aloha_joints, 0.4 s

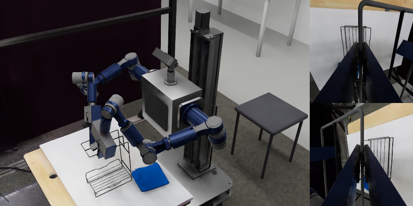R joints -15 96 57 -79 51 104 68, 519 35 284, 30 51 -81, -6 -83 -55, 4. L joints -162 -109 109 -78 -40 132 -55, 525 127 281, 3 -32 -95, -3 -95 32, 5. Torso joints 277. Base. Head 0 48. Camera 986 1290 1402, -45 -69 -56, -84 54 0
[-2.821, -1.897, 1.903, -1.359, -0.704, 2.309, -0.966, 0.05, -0.264, 1.683, 0.996, -1.386, 0.896, 1.812, 1.187, 0.05, 0.277, 0.000, 0.000, 0.000, 0.000, 0.837]

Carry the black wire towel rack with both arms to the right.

[-2.821, -2.016, 1.869, -1.311, -0.640, 2.312, -1.261, 0.00, -0.227, 1.596, 1.024, -1.285, 1.027, 1.853, 0.821, 0.00, 0.277, 0.000, 0.000, 0.000, 0.000, 0.835]
